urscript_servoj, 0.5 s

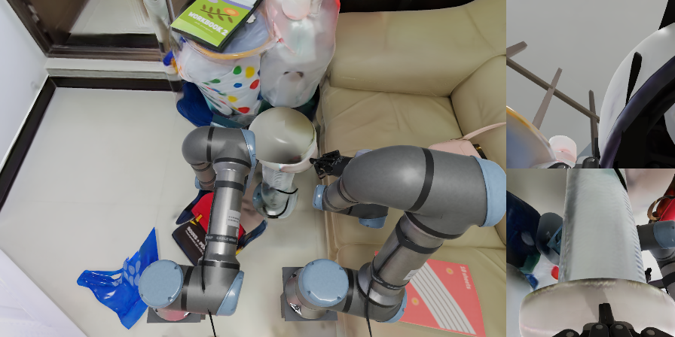R joints -103 -108 -145 16 135 132, 435 -251 527, 54 60 -59, -75 66 -2, 0. L joints -96 -171 -90 -21 -78 145, 607 -48 519, 18 -23 96, -67 -74 -6, 8. Camera -139 -8 1492, 49 -2 -87, -1 -100 2
servoj([-1.7914, -1.8854, -2.5316, 0.2862, 2.3476, 2.2963]) # right
rq_move(254) # right
servoj([-1.6805, -2.9781, -1.5775, -0.3647, -1.3574, 2.5360]) # left
rq_move(233) # left

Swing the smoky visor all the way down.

servoj([-1.7882, -1.9246, -2.5325, 0.3285, 2.3466, 2.2976]) # right
rq_move(255) # right
rq_move(255) # left
